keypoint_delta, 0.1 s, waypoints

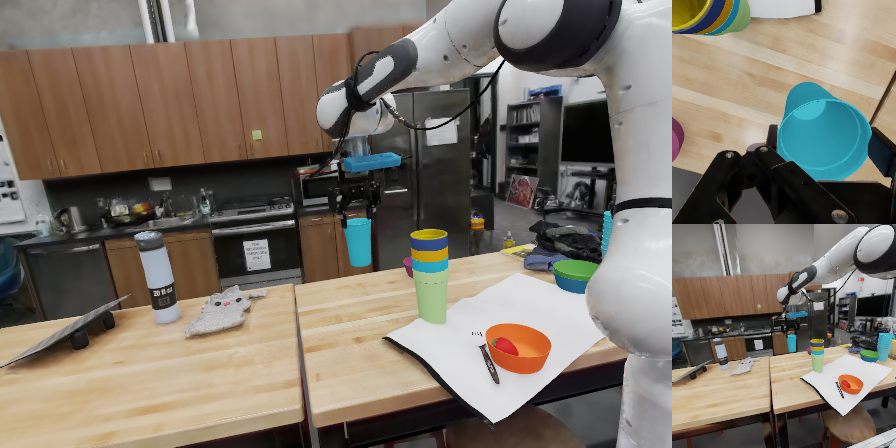R 34 215 856, 1 100 -1, -89 0 -45, 74. Camera 479, -2 24 97, 99 10 0

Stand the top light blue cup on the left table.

R420525484461501486532500522
